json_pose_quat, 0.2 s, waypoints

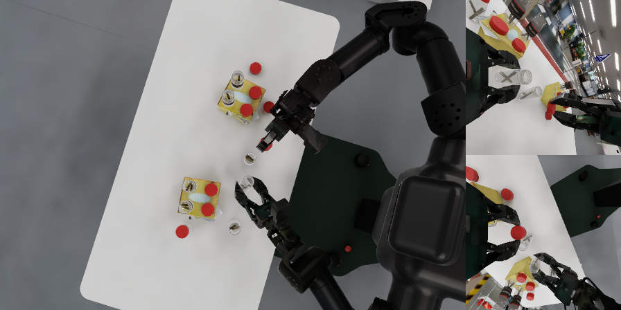R 377 -109 123, 14 35 -93, 38 84 38, 42. L 408 28 84, 71 -53 -46, -70 -64 -33, 39. Camera 441 39 1372, 2 -6 -100, -95 -31 0
{"right": {"position": [0.377, -0.109, 0.123], "rotation": [0.034, 0.205, 0.960, 0.189], "gripper": 0.042}, "left": {"position": [0.408, 0.028, 0.084], "rotation": [0.066, 0.745, -0.421, 0.513], "gripper": 0.039}}

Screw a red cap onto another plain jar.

{"right": {"position": [0.376, -0.085, 0.135], "rotation": [0.047, 0.189, 0.947, 0.257], "gripper": 0.036}, "left": {"position": [0.408, 0.039, 0.090], "rotation": [0.006, 0.735, -0.456, 0.501], "gripper": 0.024}}
